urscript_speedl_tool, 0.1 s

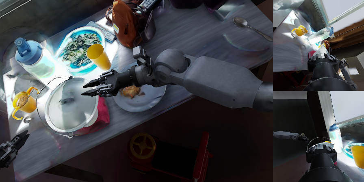R -355 645 351, -99 9 -9, -7 26 96, 32. L -570 664 221, 43 36 83, 48 -87 12, 32. Camera 844, -24 87 44, 96 27 0

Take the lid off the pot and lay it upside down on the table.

speedl(in_tool([0.005, -0.005, 0.036, 0.30, -0.03, -0.42]), a=5) # right
rq_move(163) # right
speedl(in_tool([-0.001, -0.002, -0.008, 0.00, 0.00, 0.00]), a=5) # left
rq_move(164) # left
